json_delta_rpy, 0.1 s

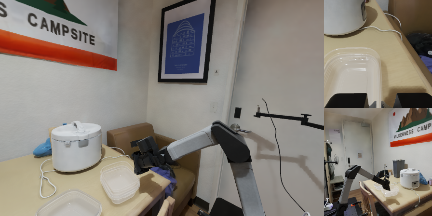R 520 46 95, 83 -21 -52, -24 -97 0, 8. Camera 82 480 520, 57 -81 -14, -81 -58 7

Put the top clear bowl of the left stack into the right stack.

{"arm": {"grip": 0.00}}
